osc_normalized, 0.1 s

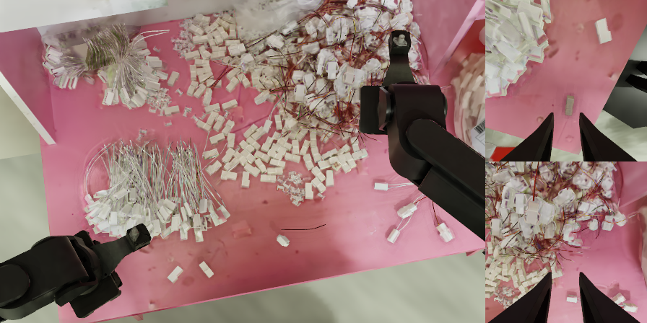R 526 -207 113, 37 2 -93, 2 -100 -1, 29. L 275 198 51, 10 -14 -98, -84 -55 -1, 26. Camera 117 -10 1053, 33 1 -95, 3 -100 0

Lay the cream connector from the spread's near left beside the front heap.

[0.000, 0.000, 0.000, 0.000, 0.000, 0.000, 0.41, 0.029, -0.094, 0.015, -0.010, -0.011, 0.085, 0.44]
